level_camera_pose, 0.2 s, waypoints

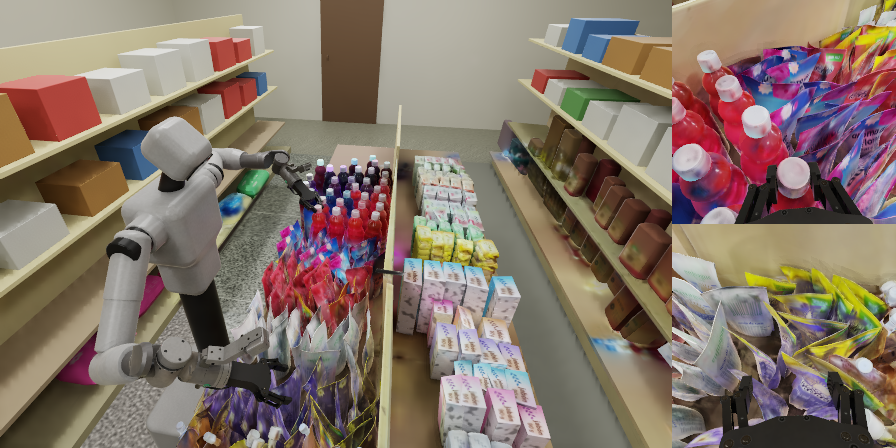R -113 737 467, 80 57 18, 21 1 -98, 72. L -70 723 1210, 64 46 -62, -70 0 -71, 30. Camera 974, 0 55 83, 100 0 0
R472684367580557518521501402072 L482681552564546438430500429030

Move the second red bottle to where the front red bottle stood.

L483679553564546438430500429000
